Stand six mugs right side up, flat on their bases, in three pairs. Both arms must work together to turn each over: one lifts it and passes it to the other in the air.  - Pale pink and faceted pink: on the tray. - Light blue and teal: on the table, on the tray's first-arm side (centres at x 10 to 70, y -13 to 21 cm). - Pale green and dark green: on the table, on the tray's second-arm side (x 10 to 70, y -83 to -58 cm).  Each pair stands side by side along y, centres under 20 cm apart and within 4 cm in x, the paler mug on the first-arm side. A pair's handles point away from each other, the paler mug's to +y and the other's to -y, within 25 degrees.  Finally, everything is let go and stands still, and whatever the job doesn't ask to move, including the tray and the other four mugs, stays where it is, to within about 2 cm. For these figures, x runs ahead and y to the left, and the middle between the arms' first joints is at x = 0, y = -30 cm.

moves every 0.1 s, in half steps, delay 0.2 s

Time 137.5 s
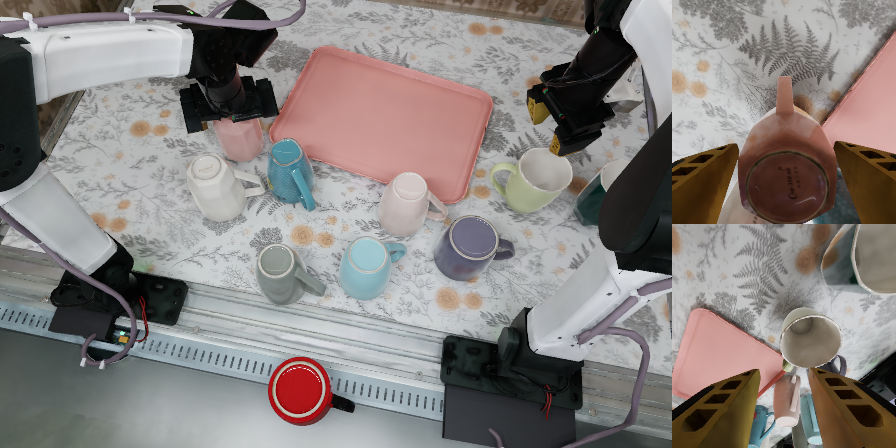C566 R577641349501600500533500405045 L453661371492594532596500526092

R499504502
R498504499
R498504499
R499504497
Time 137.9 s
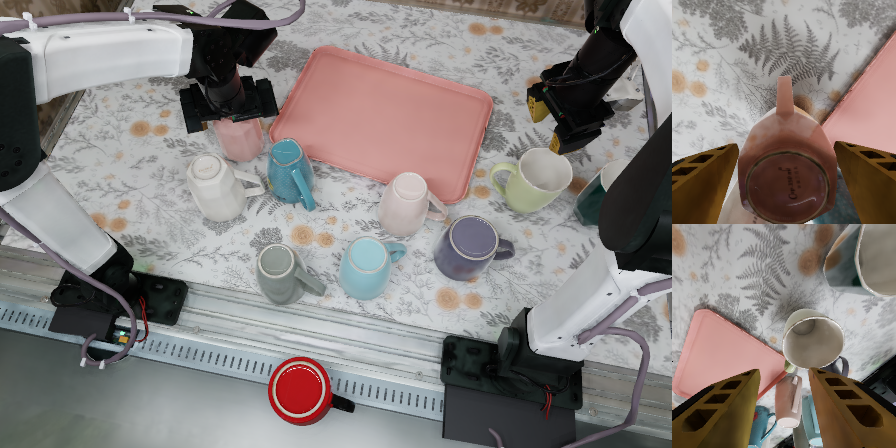C566 R577641350501600501533501405045 L453661371492594532596500526092

R499504497
R482504495501496510500 L500498500500500500460
R466504495507492520500 L500500500500500500460
R449500493511486529500 L500498500499500502460
R441494495518484535500 L500500500499500502460
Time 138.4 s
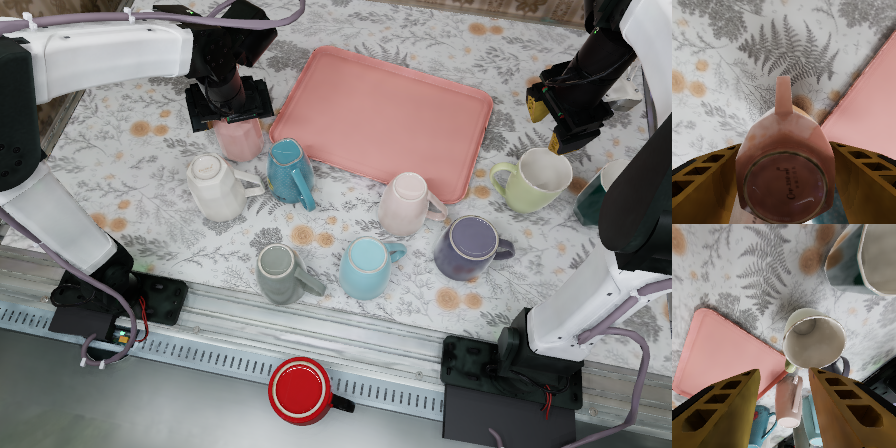C566 R576641350499600501533502406045 L453661371492594532596499526076

R435488499520482538500 L500478500499500502460
R434488500522482539500 L500458500
R433486502524480540500 L502430501
R434486500524480540500 L503402504
